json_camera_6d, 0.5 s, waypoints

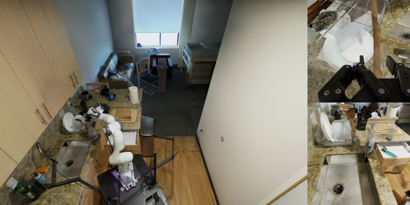R -938 232 1965, -80 48 37, 20 78 -59, 50. Camera 1827, 0 -79 -61
{"arm": {"position": [-0.938, 0.232, 1.965], "rotation": [0.571, 0.398, 0.718, 0.196, 0.783, -0.590], "gripper": 0.050}}

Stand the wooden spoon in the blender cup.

{"arm": {"position": [-0.992, 0.280, 1.980], "rotation": [0.537, 0.373, 0.757, 0.226, 0.801, -0.555], "gripper": 0.050}}
